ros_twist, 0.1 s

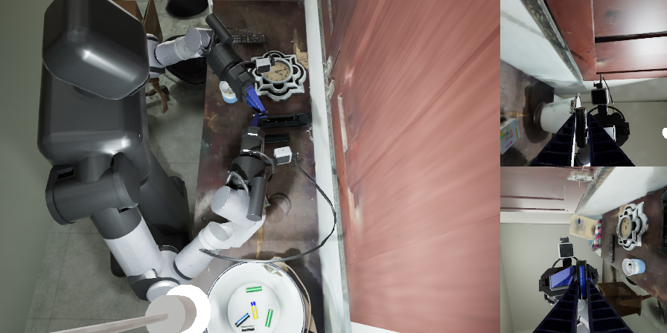R 361 -21 336, 40 90 -17, -2 -17 -98, 14. L 381 -6 338, 46 -88 -11, -2 -14 99, 17. Camera 251 -472 1117, 7 37 -93, 98 -19 0

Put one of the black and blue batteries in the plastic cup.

right_twist: {linear: {x: 0.000, y: 0.000, z: 0.000}, angular: {x: 0.00, y: 0.00, z: 0.00}}
right_gripper: {position: 0.000}
left_twist: {linear: {x: -0.002, y: 0.000, z: -0.003}, angular: {x: 0.00, y: 0.00, z: 0.00}}
left_gripper: {position: 0.000}
